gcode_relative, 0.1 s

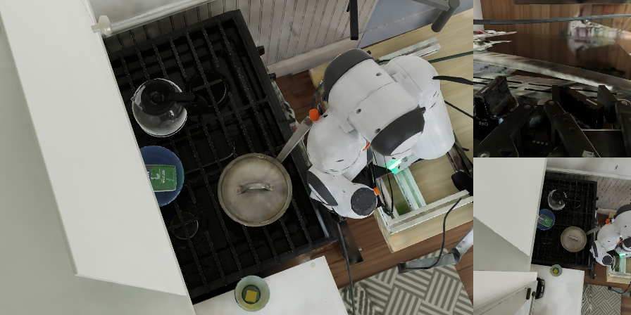R 205 74 -76, 4 -23 -97, -1 97 -23, 45. Camera 559 264 1640, -9 -23 -97, -93 37 0

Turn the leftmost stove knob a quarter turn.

G91 G1 X0.0 Y1.0 Z-0.2 A-2.4 B-0.1 C0.3 S25.4
